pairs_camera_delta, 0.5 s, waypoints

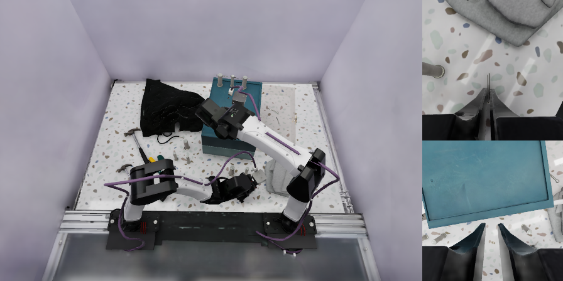R 73 -40 879, 23 -22 95, 95 27 -17, 17. L 160 203 990, 71 -4 71, 50 74 -45, 2. Camera 979, -1 -50 -87

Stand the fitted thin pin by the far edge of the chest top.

R: rotation rx=+0.1 ry=-0.1 rz=+0.0 grip=+1 | L: position x=-45 y=-29 z=-48 rotation rx=+8.5 ry=-0.3 rz=+5.7 grip=-2
